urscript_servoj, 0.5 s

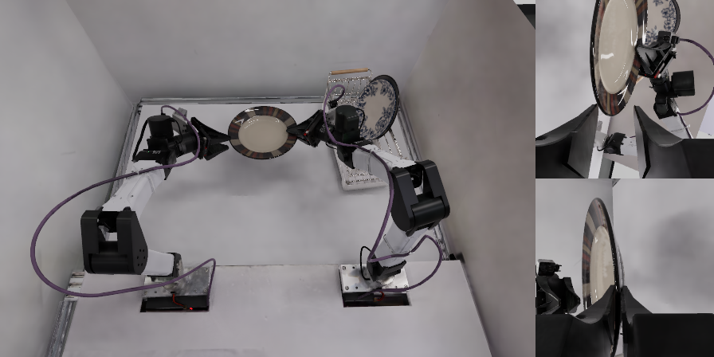R joints 16 99 60 19 -30 64, 431 -63 222, 64 70 -31, -1 -40 -92, 6. L joints -3 80 55 -4 45 -66, 360 148 264, 57 -74 -35, 20 -29 94, 36. Camera -164 30 976, 48 -1 -87, -2 -100 0
servoj([0.2794, 1.7261, 1.0504, 0.3232, -0.5184, 1.1233]) # right
rq_move(237) # right
servoj([-0.0604, 1.3918, 0.9570, -0.0708, 0.7890, -1.1460]) # left
rq_move(150) # left

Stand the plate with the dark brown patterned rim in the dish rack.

servoj([0.1094, 1.5578, 1.2103, -0.1388, -0.5462, 0.8565]) # right
rq_move(255) # right
servoj([0.1163, 1.2716, 0.9297, -0.3689, 0.9542, -0.9536]) # left
rq_move(149) # left
